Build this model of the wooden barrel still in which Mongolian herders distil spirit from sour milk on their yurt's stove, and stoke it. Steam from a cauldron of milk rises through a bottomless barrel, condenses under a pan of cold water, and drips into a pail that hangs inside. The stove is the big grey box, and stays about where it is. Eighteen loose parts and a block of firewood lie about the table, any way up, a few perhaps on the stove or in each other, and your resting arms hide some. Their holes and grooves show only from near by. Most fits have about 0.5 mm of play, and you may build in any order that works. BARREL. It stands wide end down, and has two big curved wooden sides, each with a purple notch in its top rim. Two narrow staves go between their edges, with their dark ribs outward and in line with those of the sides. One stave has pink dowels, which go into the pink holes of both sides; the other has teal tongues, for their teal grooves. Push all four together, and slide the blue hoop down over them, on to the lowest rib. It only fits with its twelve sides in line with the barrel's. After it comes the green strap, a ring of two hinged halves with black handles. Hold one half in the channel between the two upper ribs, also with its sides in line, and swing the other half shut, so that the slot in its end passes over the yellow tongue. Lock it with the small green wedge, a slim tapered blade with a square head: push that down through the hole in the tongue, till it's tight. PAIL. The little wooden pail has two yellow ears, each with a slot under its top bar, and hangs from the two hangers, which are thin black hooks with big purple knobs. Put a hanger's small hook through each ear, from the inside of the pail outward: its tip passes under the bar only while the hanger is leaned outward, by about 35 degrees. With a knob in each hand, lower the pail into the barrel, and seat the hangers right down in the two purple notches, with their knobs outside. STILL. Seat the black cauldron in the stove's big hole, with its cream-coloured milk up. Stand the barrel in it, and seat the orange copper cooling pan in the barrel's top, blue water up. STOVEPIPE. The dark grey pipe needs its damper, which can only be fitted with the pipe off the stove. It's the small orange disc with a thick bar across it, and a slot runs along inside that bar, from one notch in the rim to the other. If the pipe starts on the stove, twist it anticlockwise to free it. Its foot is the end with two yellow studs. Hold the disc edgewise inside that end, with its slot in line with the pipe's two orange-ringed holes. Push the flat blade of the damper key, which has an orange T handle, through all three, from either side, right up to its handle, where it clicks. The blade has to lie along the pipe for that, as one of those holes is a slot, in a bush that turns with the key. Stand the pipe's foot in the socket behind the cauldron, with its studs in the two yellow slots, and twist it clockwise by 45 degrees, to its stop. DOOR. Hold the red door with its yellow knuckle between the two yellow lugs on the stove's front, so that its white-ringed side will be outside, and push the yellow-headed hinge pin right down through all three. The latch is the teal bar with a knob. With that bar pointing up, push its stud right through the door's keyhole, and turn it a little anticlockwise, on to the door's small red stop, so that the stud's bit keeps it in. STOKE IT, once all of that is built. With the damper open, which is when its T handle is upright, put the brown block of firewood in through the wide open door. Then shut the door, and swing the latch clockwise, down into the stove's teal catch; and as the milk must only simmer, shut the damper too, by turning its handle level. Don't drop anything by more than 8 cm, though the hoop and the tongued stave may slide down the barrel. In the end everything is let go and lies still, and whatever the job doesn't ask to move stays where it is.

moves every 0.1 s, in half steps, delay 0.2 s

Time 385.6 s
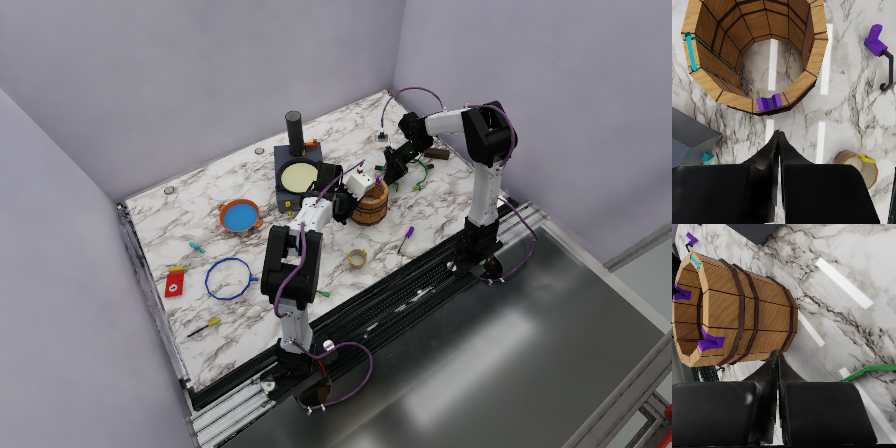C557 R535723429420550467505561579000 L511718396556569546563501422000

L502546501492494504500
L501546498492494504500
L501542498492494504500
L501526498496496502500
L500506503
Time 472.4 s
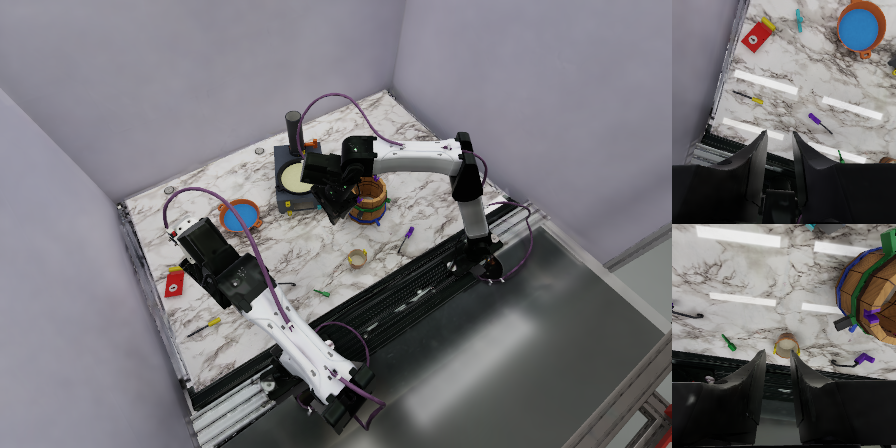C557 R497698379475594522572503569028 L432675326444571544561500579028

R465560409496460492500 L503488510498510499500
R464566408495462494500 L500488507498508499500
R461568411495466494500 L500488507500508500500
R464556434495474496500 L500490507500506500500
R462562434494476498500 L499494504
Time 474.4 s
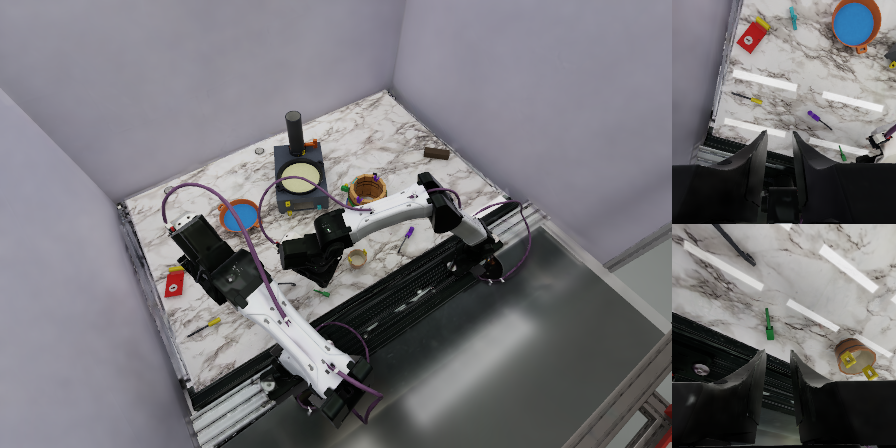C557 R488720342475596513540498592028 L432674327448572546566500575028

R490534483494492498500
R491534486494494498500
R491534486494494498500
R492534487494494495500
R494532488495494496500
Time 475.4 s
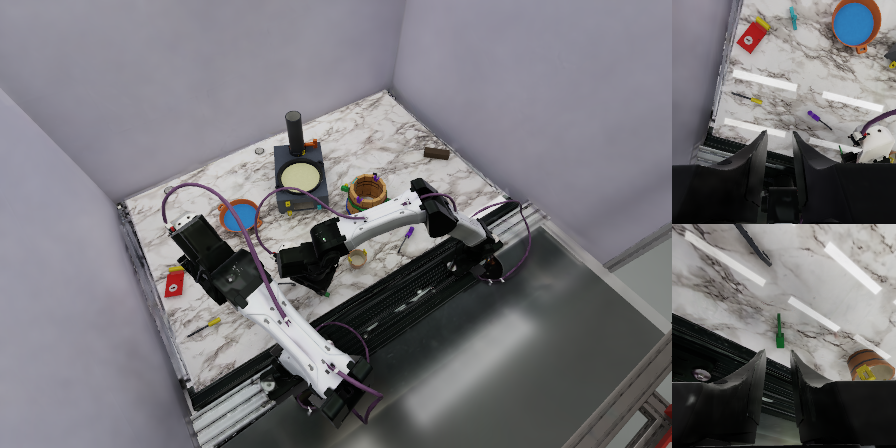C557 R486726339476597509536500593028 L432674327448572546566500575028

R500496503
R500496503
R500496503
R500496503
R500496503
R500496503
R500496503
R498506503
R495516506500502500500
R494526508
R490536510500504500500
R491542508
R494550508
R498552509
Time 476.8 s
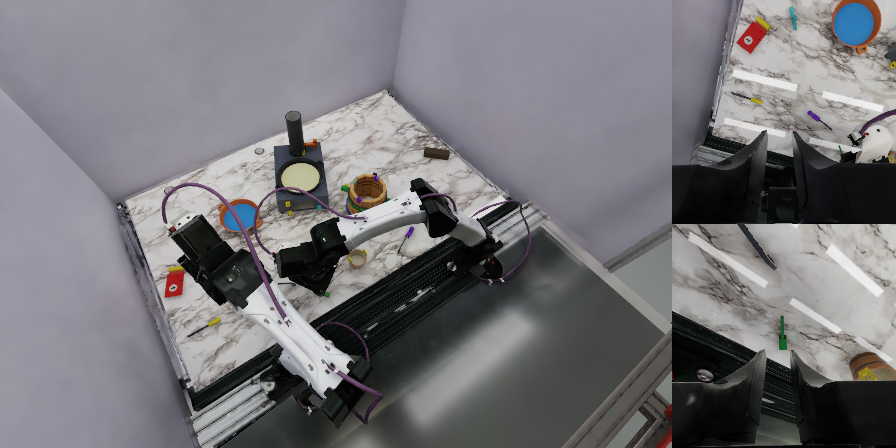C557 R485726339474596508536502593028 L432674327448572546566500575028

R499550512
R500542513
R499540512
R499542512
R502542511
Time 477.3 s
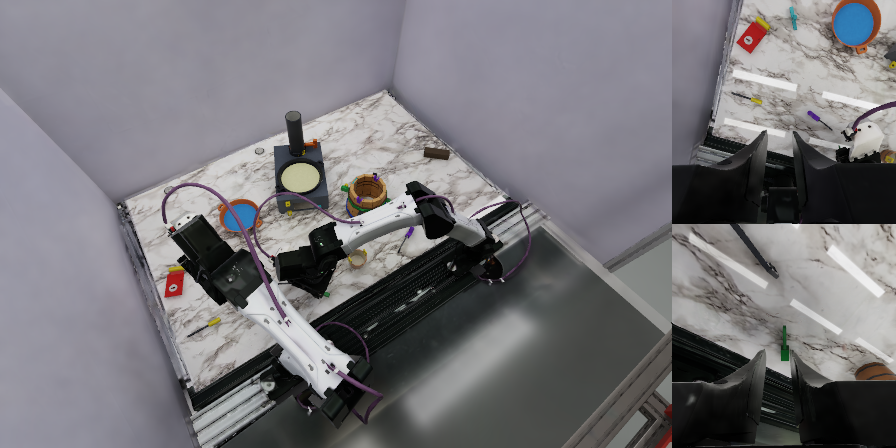C557 R484730339474596508536502593028 L432674327448572546566500575028

R503538512
R506532512
R504528511
R504528511
R506528509
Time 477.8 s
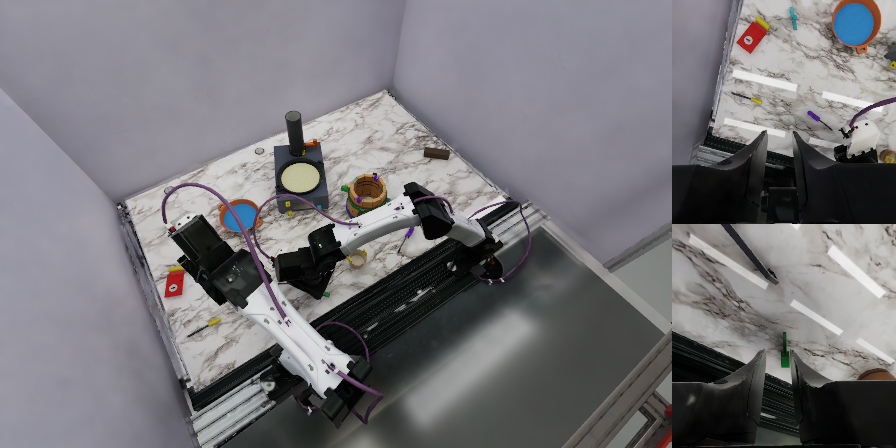C557 R483732339474596508536502593028 L432674327448572546566500575028

R506526509
R505516506
R502506501
hold
R498496499
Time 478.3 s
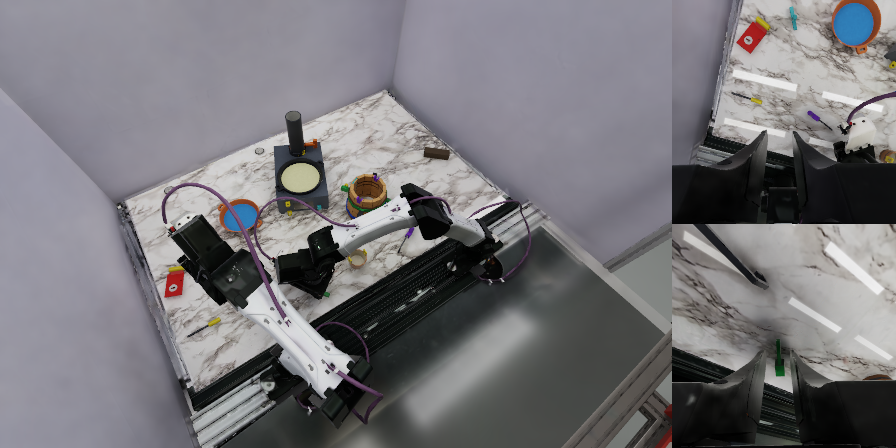C557 R484736340476597509537500593028 L432674327448572546566500575028

R498496499
R500496500
R501496498
hold
R501496498
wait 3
R500498500
R500500500
R500500500502500501472
R500500500502500501472
R498498499502500501482
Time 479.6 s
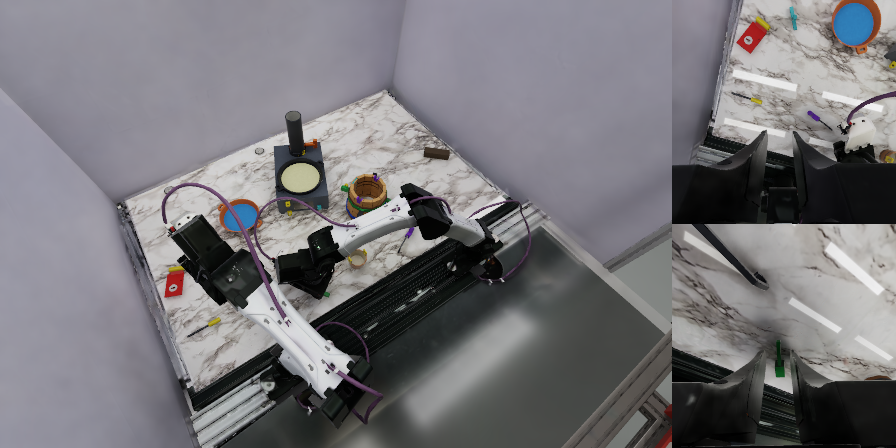C557 R484736340476597509537500593024 L432674327448572546566500575028

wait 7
R501470508497504500498
R502440514494506498498
R502434514493506500498
R506418529483514500498 L516502512500512510506
R514416545471522499498 L531504523500524520506
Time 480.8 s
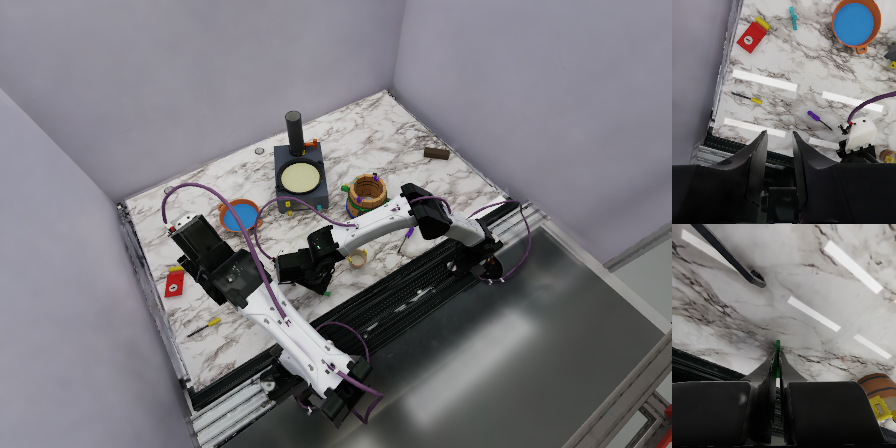C557 R484734341477597509537500593003 L432674327448572546566500575028

R515424536471522499498 L529506521500522517505
R518418543466526499498 L536506522501524523500
R524422538461526499498 L531502523501524528500
R532426541454528495498 L541510533501532533500
R535424543451530496498 L544508535501532536500
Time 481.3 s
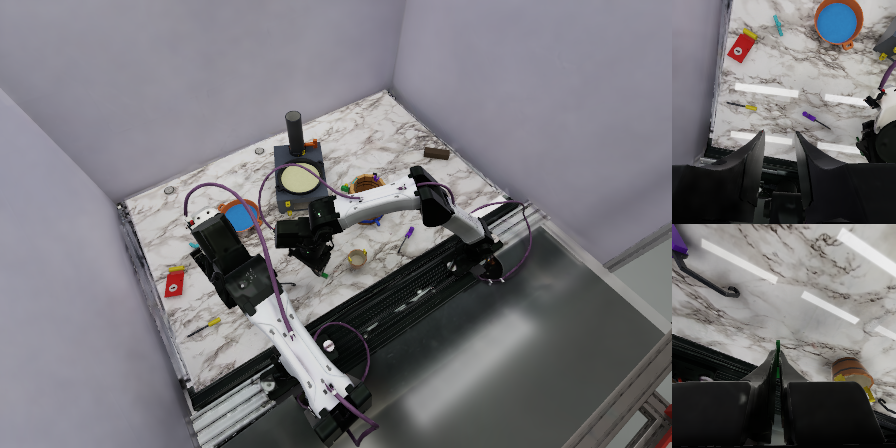C557 R484724351477597501549510587003 L438674331449567554575505566034

R532420551450534497498 L538504533506528539500
R533418549448534499498 L537502535507526540500
R532416541447532501498 L534504535510524540500
R533416537446530502498 L533500537511522538500
R530416537446530505498 L533498537515522541500
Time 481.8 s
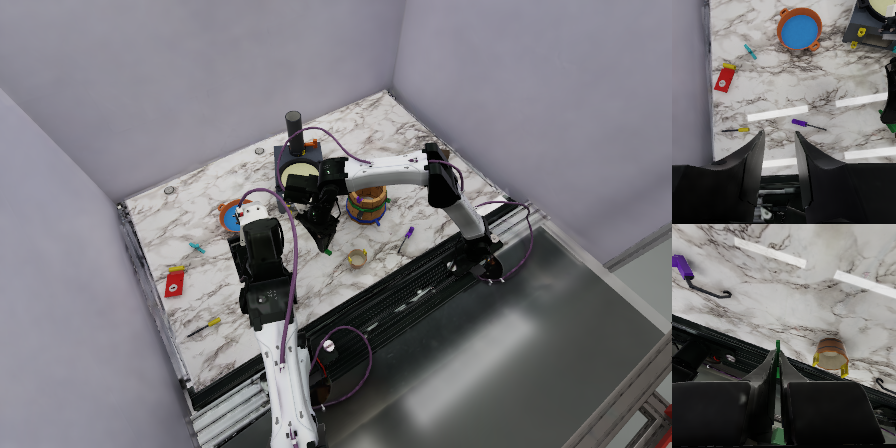C557 R487713365476596484565528570003 L450676338454555570588518543034

R531414538445528507498 L534494538517522540500
R530412537444528508498 L537496540519524542500
R527410537444528511498 L539492541520524540500
R522430514457520508498 L520490530517512530500
R520428513456518509498 L525488531520514530500
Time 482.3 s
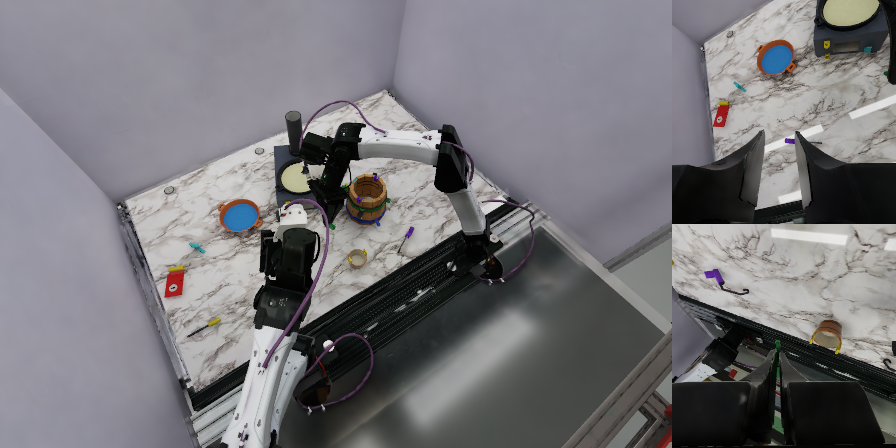C557 R490703378468589468576544548003 L460678345462541583591532526034

R522424517454520511498 L531488535523516529500
R520432507460514510498 L527494527518514526500
R521424523458518513498 L538492533518518526500
R520416530455520517498 L541488538524520525500
R516426515461516516498 L535492531519516522500
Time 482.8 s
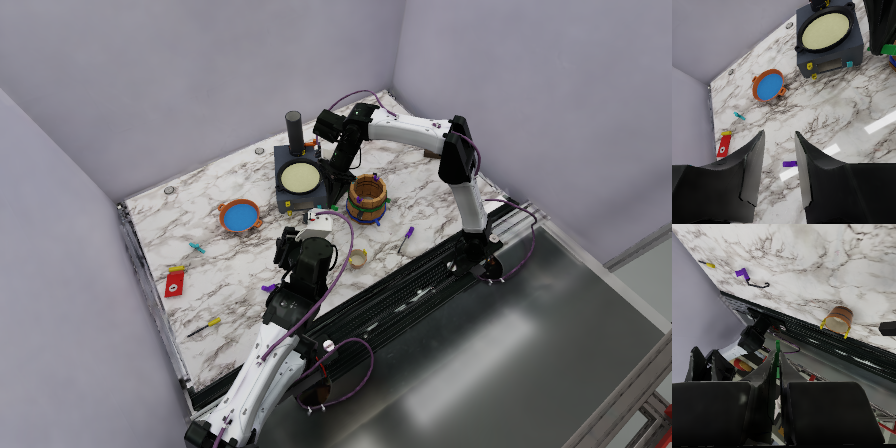C557 R493694388458579456579556524003 L469679352470526592588545516034

R514438501469510512498 L545496536522520524500
R509452482478502509498 L553490542527522525500
R504460471482498507498 L569496551531528525500
R504466471485496506498 L580498557534532528500
R505468474486496505498 L581486555538534523500
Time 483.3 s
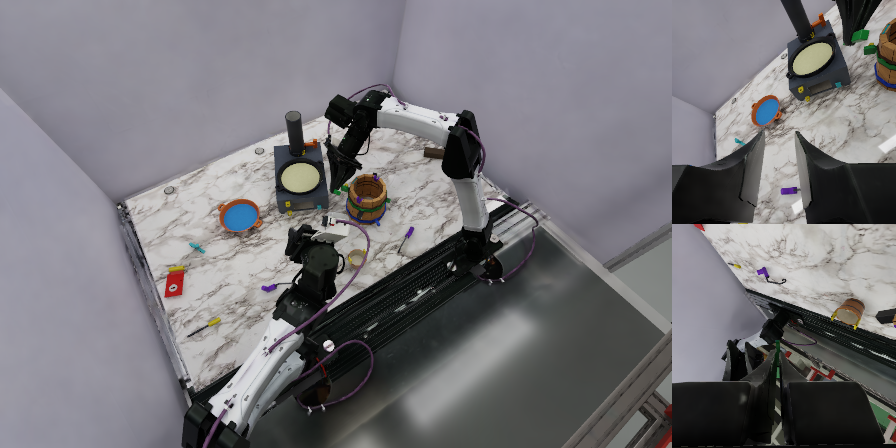C557 R495688395449572452578562509003 L477680359480511597584553511034

R505470476489496504498 L577476550540534517500
R503476480492498504498 L570466540540530510500
R500484487495498504498 L562462531536526505500
R499492494 L551464523533522502500
L542466517529520501500
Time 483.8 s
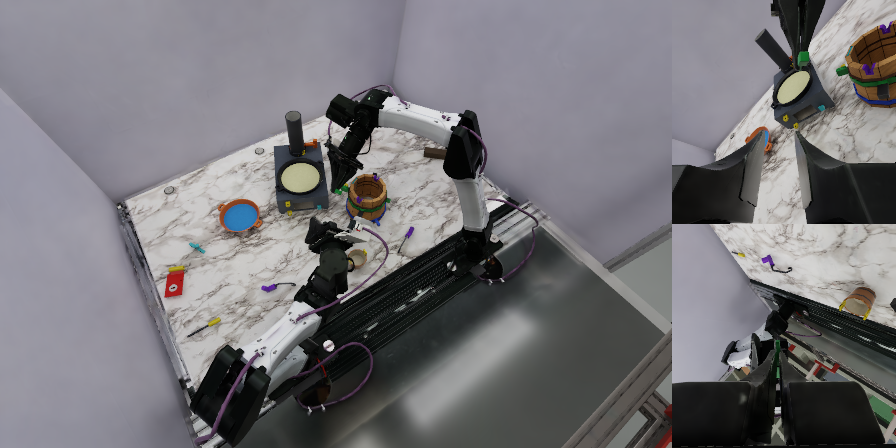C557 R496684392448568448577563507003 L489685370495497600577563505034

R498506503 L536476509523516502500
R499508504 L530484507518514503500
R499508504 L526488505515512504500
R499506504 L526492505514512505500
R499506504 L525496503511512506500
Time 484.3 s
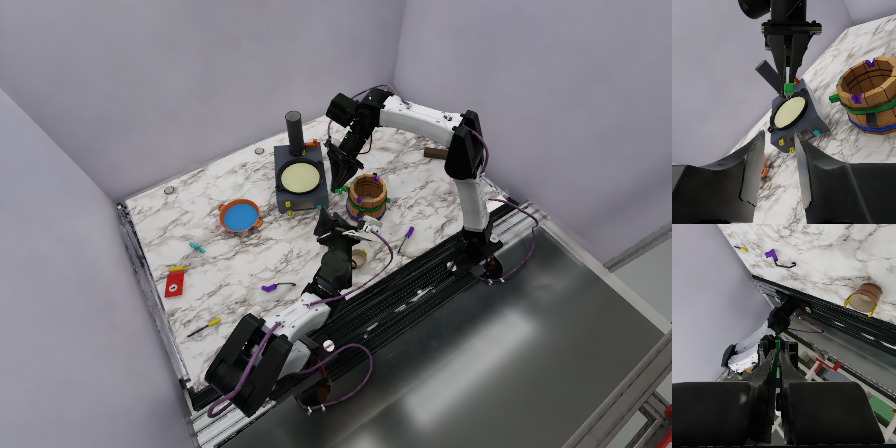C557 R496683391448567447576564506003 L496681374503485599578562507034

R499506504 L523498502511512506500
R499506504 L518498499508510506500
R499506504 L514500495506508505500
R499506504 L509500494504506505500
R498506503 L508502493502504504500
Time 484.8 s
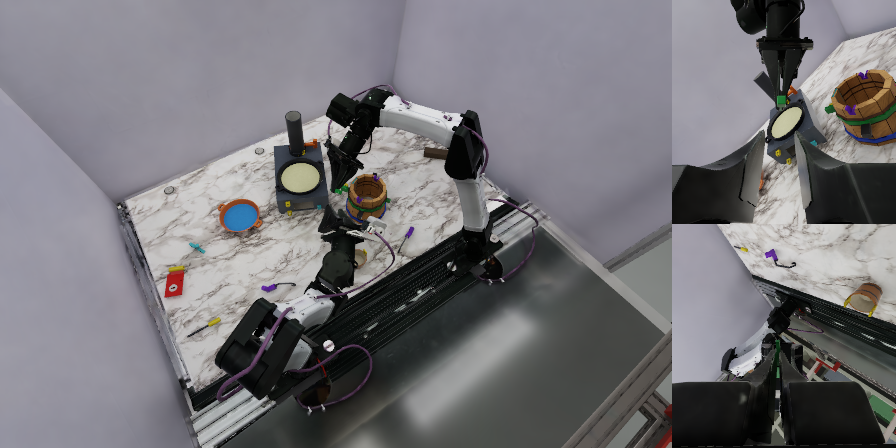C557 R496683391448567447576564506003 L499681376507480598578562507034

R499506502 L506506495501504506500
R498506503 L506508495500504507500
R498506503 L506508495498504506500
R499506502 L505506496
R499506502 L504502498
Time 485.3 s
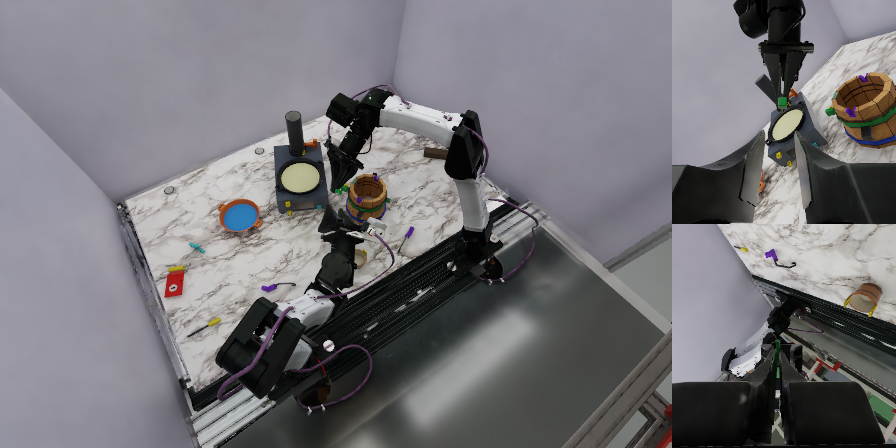C557 R496683391448567447576564506003 L499680375508478597578563507034

R499506502
R499506502
R499506502
R499506502
R499504502
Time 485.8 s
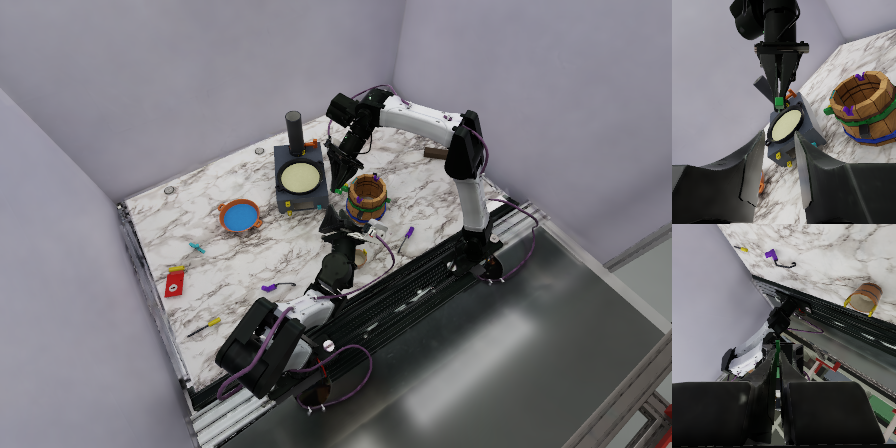C557 R496683391448567447576564506003 L499681375510479597577564506034

R499504502
R499504502
hold
hold
hold
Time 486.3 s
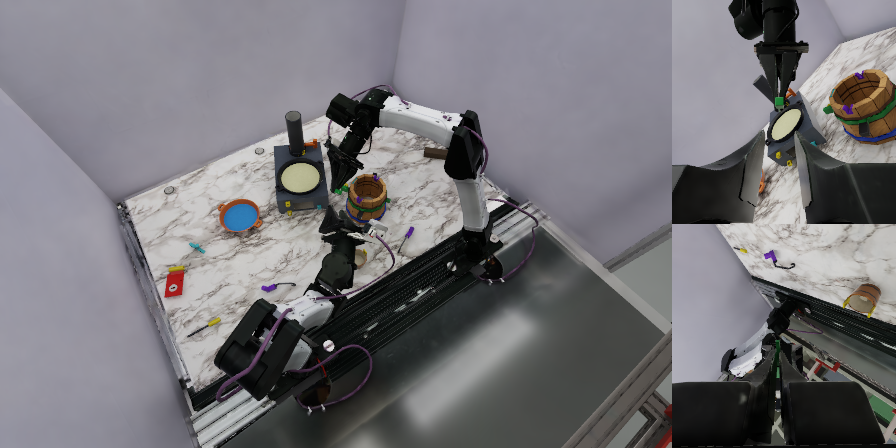C557 R496684391448567447577564506003 L499681375510479597576564506034

hold
L505492504498496499500
L510484507494494498500
L507482518494494498500
L501474528497492498500
L495474536501492496500
L497480540501494496500
L495486541501494496500
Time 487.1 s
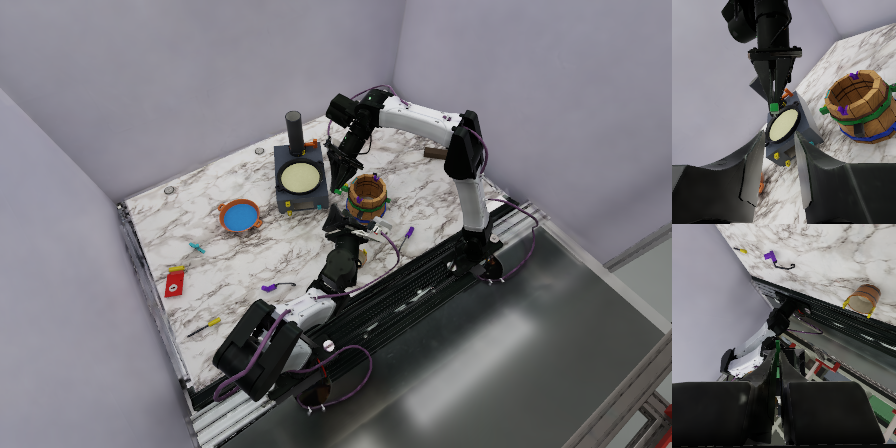C557 R495684391448567447576564506003 L502680376511482598575565503034

L497484535501496496500
L500480530504498495500
L503478530505500494500
L502480531505500494500
L502478531505500494500
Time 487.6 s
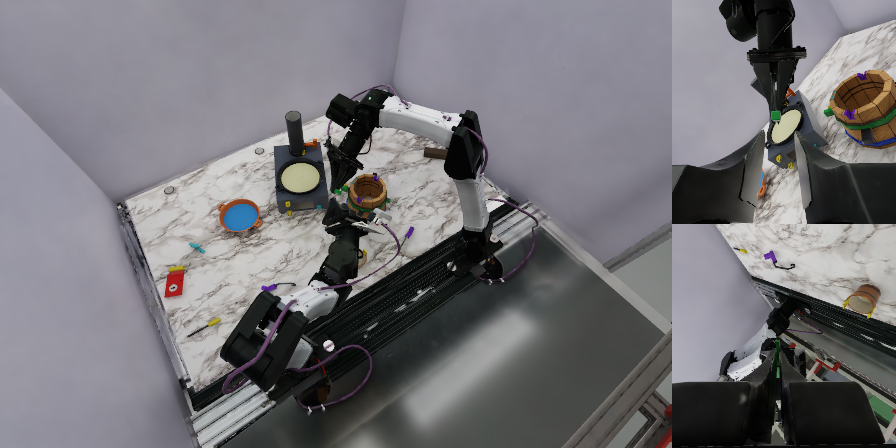C557 R495684391448567447576564506003 L501680381509484598575567504034

L502474531506500492500
L502472531506500492500
L501474526506500492500
L500478520505498494500
L501480516505498494500
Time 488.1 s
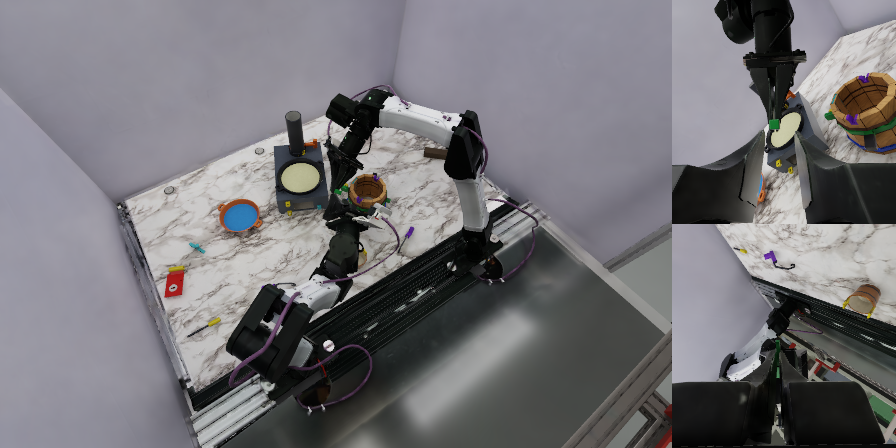C557 R495684391448567447576564506003 L501680384509484598574567504034

L501480516503498492500
L499480514503498492500
L500480513503498492500
L499484512504498495500
L497496508
L496502505
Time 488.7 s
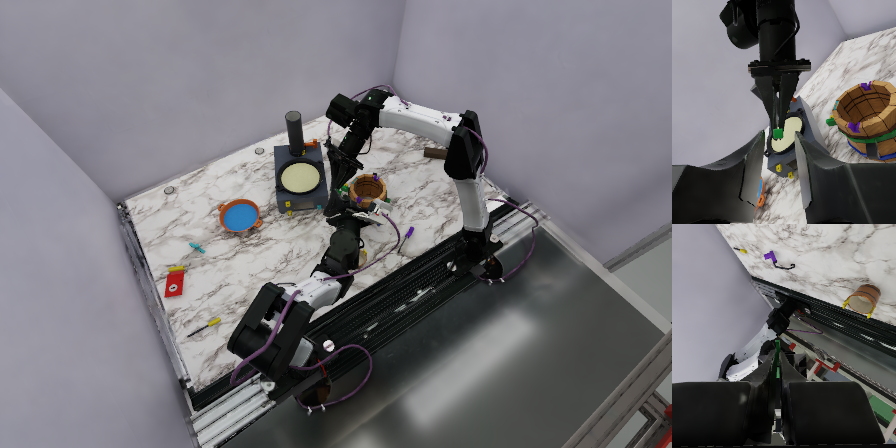C557 R495684391448567447576564506003 L502677386509482598576565505034

hold
L498494499
L498494499
L500494497
L498494499
L498494499
L498494499
L498494499
L498494499
L498496499501500498466
L498496499501500498466
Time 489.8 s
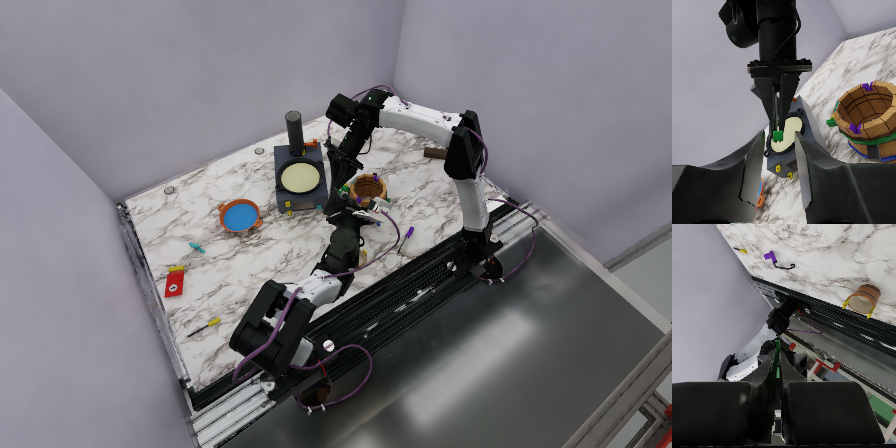C557 R495684391448567447576564506003 L502678386508483598576565505034

L498496499501500498478
L501498498501502498491
L501498498501502498491
L501498498501502498491
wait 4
R500498500500500500515
R500498500500500500515
R500498500500500500513
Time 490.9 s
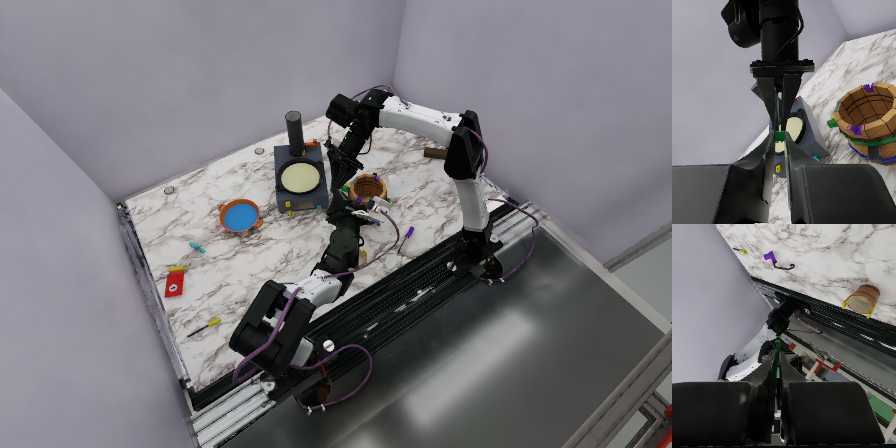C557 R496684392448567447577564506004 L501678386507482598577564506010

L500506500
L502512501
L499514502495498504491
L499514502495498504491
R503496502 L499514502495498504491
R506492505 L499514502495498504491
R507488508 L499514502495498504491
R510484507 L499512502495498504491
R511480508 L499512502
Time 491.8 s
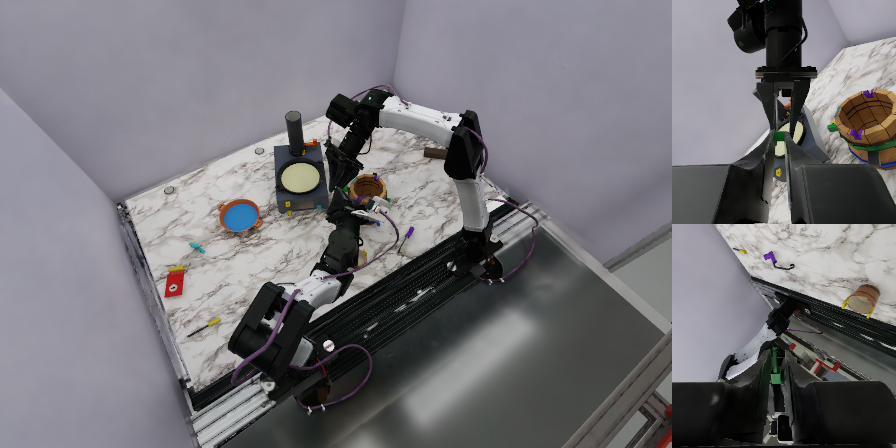C557 R496684392448567447577564506017 L502676386508480598577563506010

R513478512 L500510500
R527462525 L502506501
R538446536
R535454531
R529468514
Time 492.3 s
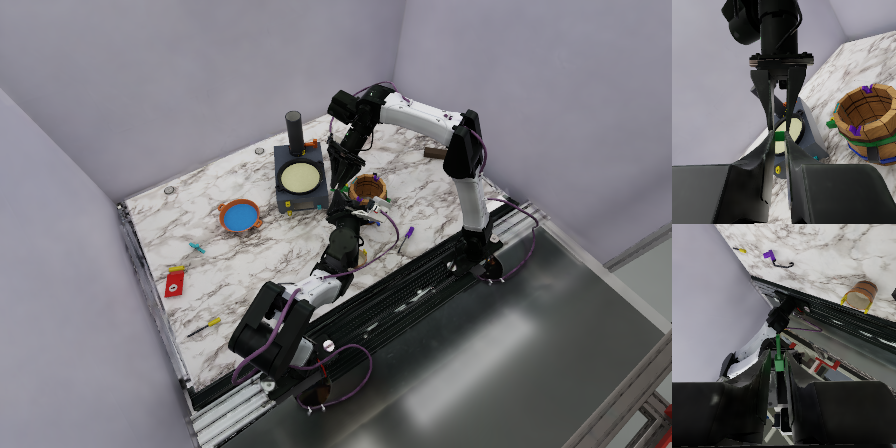C557 R497681394449568447577563506017 L502677386508482598577564505010

R519486494496496499500 L500496500
R513490490496494499500
R507490490
R506490492
R502490494
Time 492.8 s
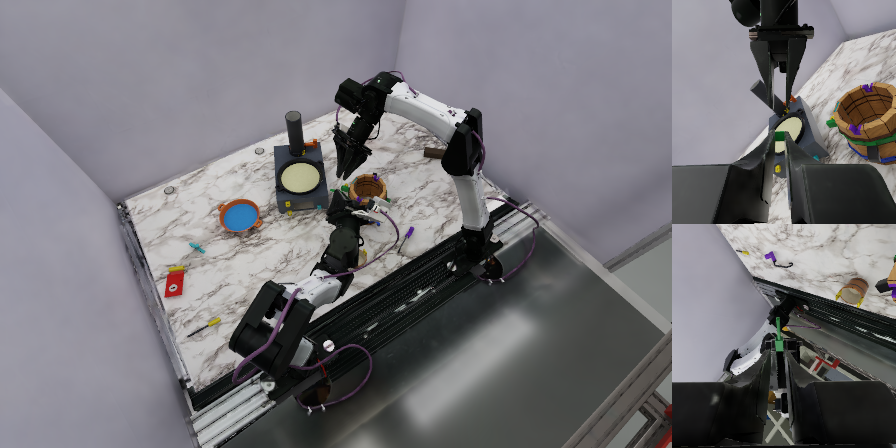C557 R501677399448568449577563505017 L501678386508483598577564505010

R501490496
R500494497
hold
hold
hold
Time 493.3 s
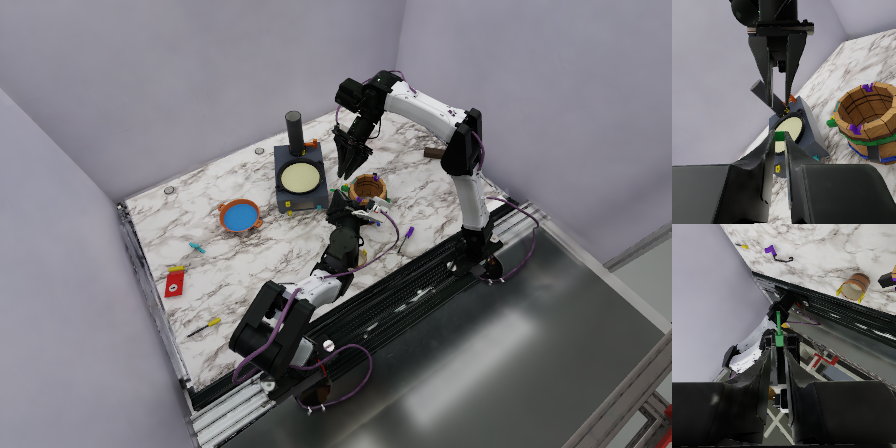C557 R501676398449567447577564506017 L501678386508483598576564505010

R523500512515500504500 L502510524489506494491
R547502525530500507500 L507524548476512489491
R570504537544502508500 L510534567465516484491
R584498548557502510500 L517544575455520479491
R587492557566502512500 L525558571451520476491
R583498559568502508500 L527566565445520474491
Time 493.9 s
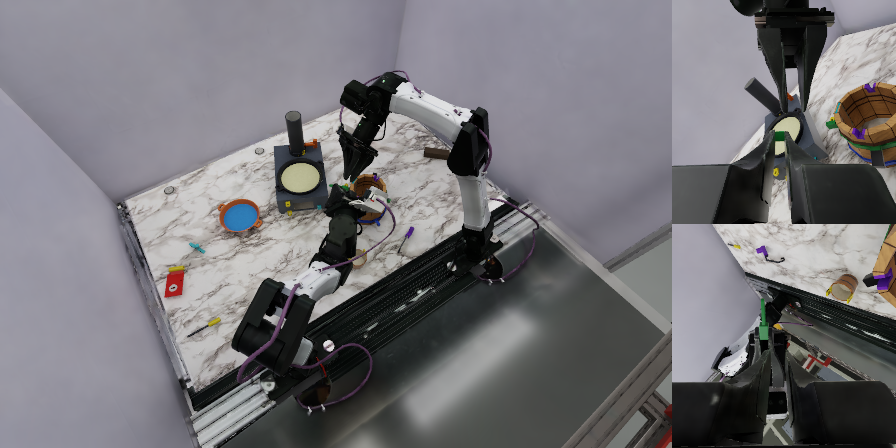C557 R507678398449570450576564512017 L500678393509490599578562499010

R582510561568502503500 L526568559444518471491
R582516564566502499500 L523564557444514468491
R584518568565502496500 L521562553445512467491
R586516569566502494500 L521560548446508465491
R586514569568502493500 L518558543446506465491
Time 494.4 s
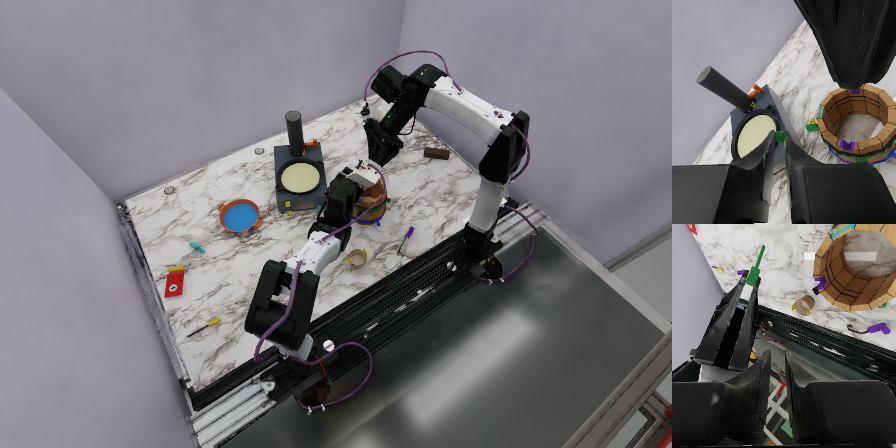C557 R523676405445580475573561532017 L503686407516516597585548478010

R588512570567504490500 L517556540446502465491
R556516562543516489516 L516552539447500463491
R526522552518530489516 L514550538447498463491
R499532544498540489511 L512548534447496463491
R489540539484550488500 L512548531447494463491
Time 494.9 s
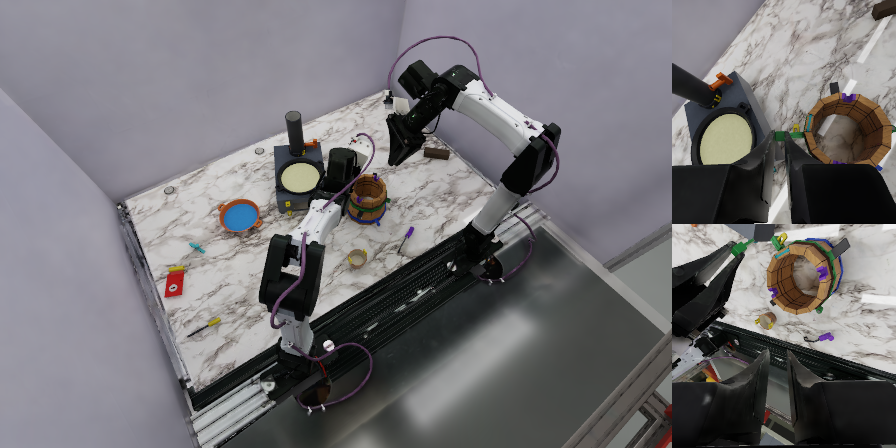C557 R536676412447585499575547547026 L505693418522539590591525467010

R485544536478556489500 L509538514460496470491
R484544535477558488500 L510528497473498480491
R483542532477560488500 L508520483482498487491
R483540532477560488500 L508506489490500490491
R483540532477562488500 L506500495494500491491
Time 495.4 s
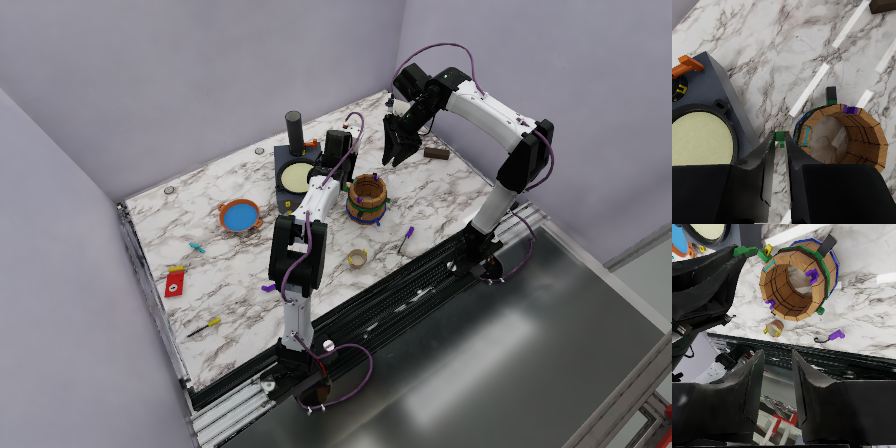C557 R534681415452587500585547523032 L506699424526554580594505467010

R482542531477562488500 L507496498496500492491
R483542530477562488500 L504494501498500493491
R483544530478562486500 L502492504
R485544531478562486500 L499496504
R485544531479562485500
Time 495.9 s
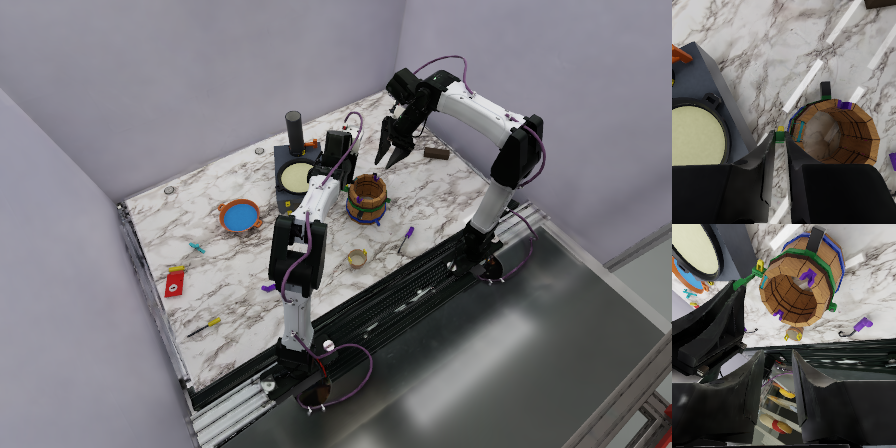C557 R530685417456590498589544489032 L507700423528556578594500466010

R484546528479562485500 L497506500
R483546527479562485500 L497506500
R482546524480562483500 L498504499
R482546524480562483500
R483546522482562481500
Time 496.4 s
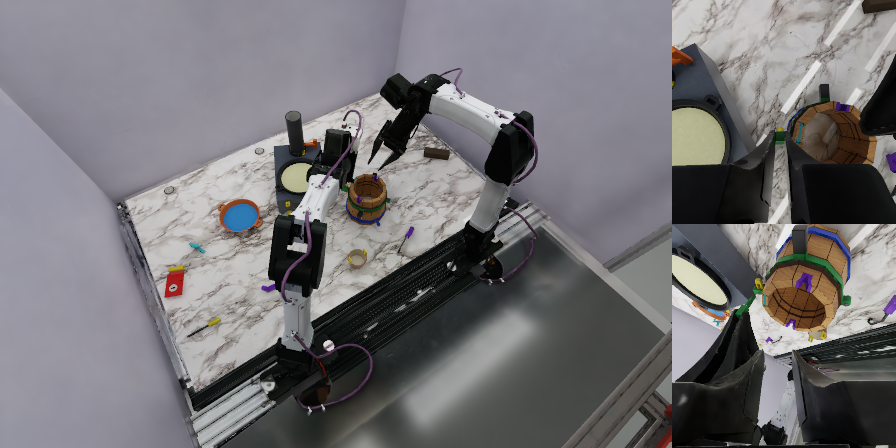C557 R527689420460592496583534456032 L507699423528556578594499467010

R485546524482562481500
R488544523483558482500
R489542522486554482500
R492538521489548484500
R493536520492544484500
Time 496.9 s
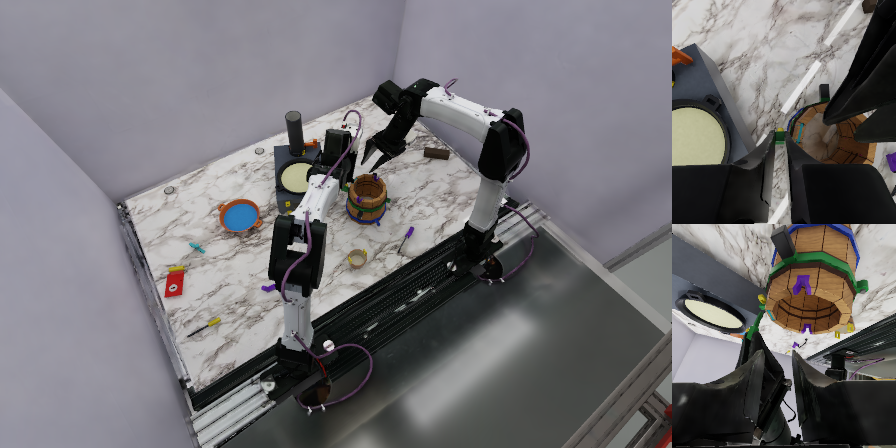C557 R523694421465594493567520429032 L507699423528556578594499467010

R493534520492542484500
R493534520493540482500
R496532519496536485500
R500522517500526487500
R502512517504520491500
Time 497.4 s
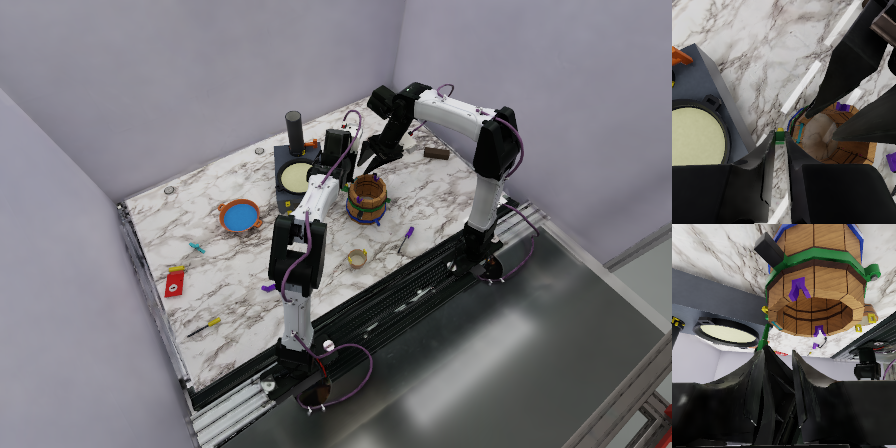C557 R520698422470595491552509415032 L507699423528556578594499467010

R505510516506514492500
R505510516508510493500
R505510514508508493500
R503510512508506493500
R504508508505504496500
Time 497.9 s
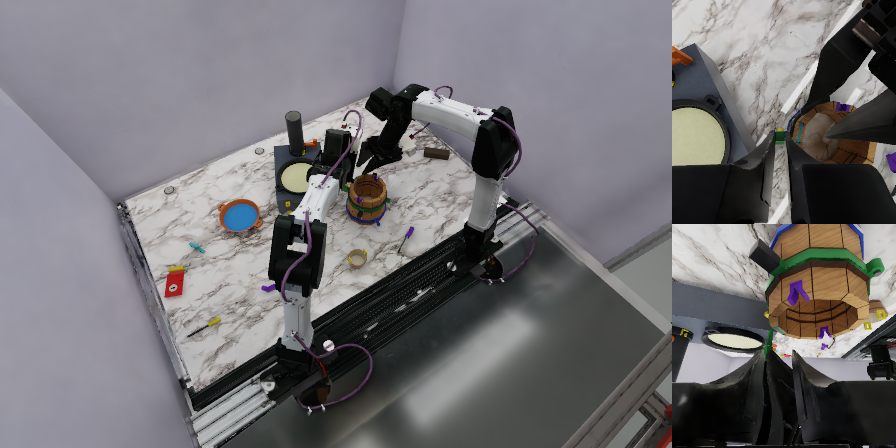C557 R520699423471595492546506411032 L507699423528556578594499467010

R502506504
R504506501
R504506498
R505504496
R502500497
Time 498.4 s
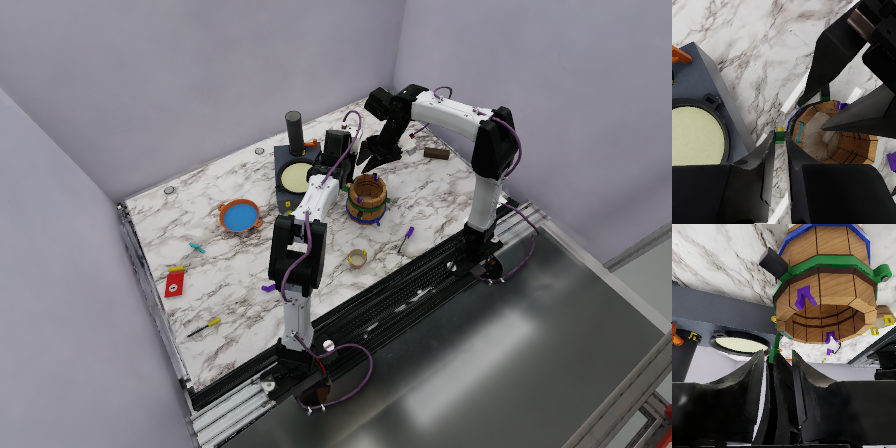C557 R520700425473596495544508410032 L507700423528556578594499467010

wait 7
R498508499
R496520499
R493528500
R487530500
R486520502
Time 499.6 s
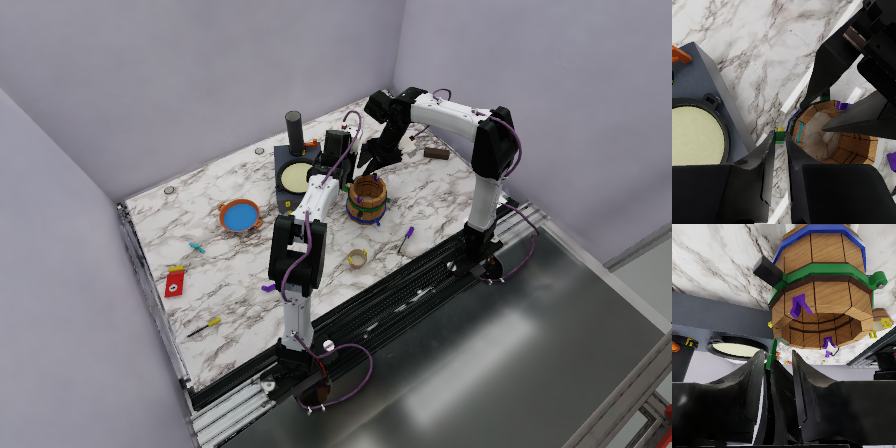C557 R521703424474596494544506410032 L507700423528556578594499467010

R486518502
R486516502
R487520500
R487522498
R487524498
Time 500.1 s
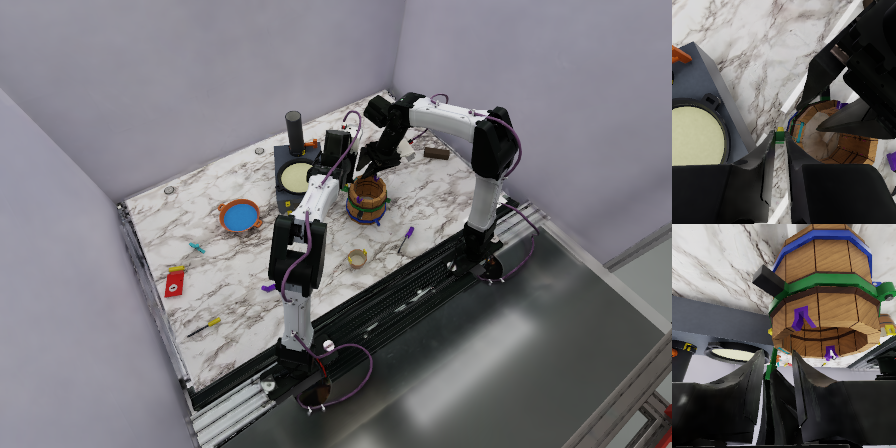C557 R520706425473596495544508410032 L507700423528556578594499467010

R487526498
R487526500
R487528500
R488524499
R488522499
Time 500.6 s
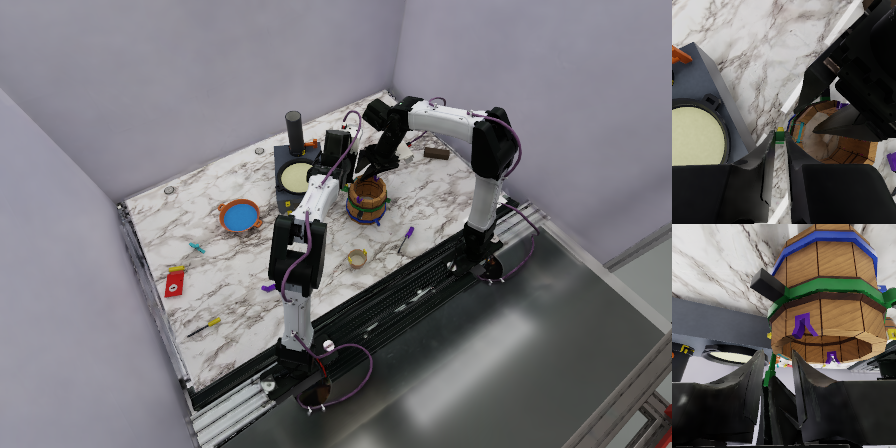C557 R519708424472596496544509411032 L507700423528556578594499467010

R491518498
R493516500
R494516498
R494516498
R494514498
